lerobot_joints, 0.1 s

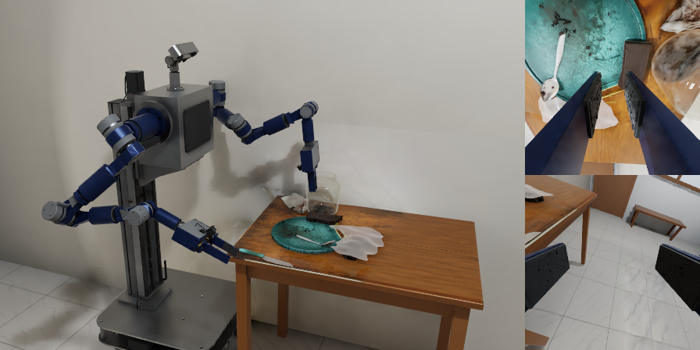R joints -137 68 119 -144 34 34 -14, 391 -396 123, 92 1 -38, 12 -96 26, 86. L joints 3 136 -141 -54 -116 -111 -4, 521 130 172, 12 -1 -99, -8 100 -2, 22. Camera 947 -1614 875, -32 88 -34, 94 34 0
{"right_j1.pos": -136.9, "right_j2.pos": 68.0, "right_j3.pos": 118.8, "right_j4.pos": -143.7, "right_j5.pos": 33.8, "right_j6.pos": 34.3, "right_j7.pos": -14.1, "right_grip.pos": 100, "left_j1.pos": 2.6, "left_j2.pos": 135.8, "left_j3.pos": -141.0, "left_j4.pos": -53.8, "left_j5.pos": -116.1, "left_j6.pos": -110.6, "left_j7.pos": -4.1, "left_grip.pos": 26}

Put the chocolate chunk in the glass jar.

{"right_j1.pos": -136.9, "right_j2.pos": 68.0, "right_j3.pos": 118.8, "right_j4.pos": -143.7, "right_j5.pos": 33.8, "right_j6.pos": 34.3, "right_j7.pos": -14.1, "right_grip.pos": 100, "left_j1.pos": 6.9, "left_j2.pos": 139.4, "left_j3.pos": -142.3, "left_j4.pos": -49.9, "left_j5.pos": -115.1, "left_j6.pos": -101.8, "left_j7.pos": -6.4, "left_grip.pos": 24}
